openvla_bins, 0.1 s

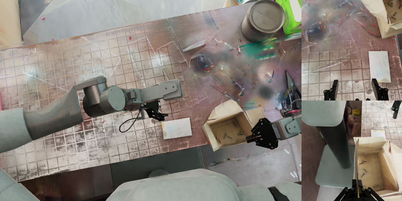R 292 114 845, -70 37 62, -27 -93 25, 2. L 35 8 883, 57 6 82, 16 97 -17, 70. Camera 961, 0 -17 -98

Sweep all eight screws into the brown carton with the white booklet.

128 119 130 130 129 132 0 128 129 128 128 128 128 255
